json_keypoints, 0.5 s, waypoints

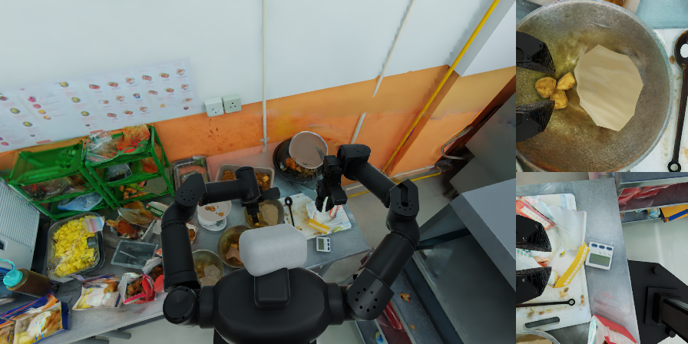R 410 -260 194, -22 -2 -97, -10 99 0, 19. L 454 43 43, 2 -7 -100, -98 -20 -1, 35. Camera -114 29 1268, 56 -1 -83, -2 -100 -1
{"right": {"points": [437.2, -257.6, 311.1, 412.2, -279.3, 194.1, 408.2, -240.4, 194.3]}, "left": {"points": [451.9, 52.0, 162.4, 427.7, 37.6, 42.6, 481.2, 48.7, 42.9]}}

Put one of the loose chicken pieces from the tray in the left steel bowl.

{"right": {"points": [437.3, -257.8, 311.1, 412.2, -279.6, 194.2, 408.3, -240.3, 194.4]}, "left": {"points": [464.1, 67.0, 237.3, 444.7, 46.0, 117.6, 496.8, 63.7, 118.6]}}
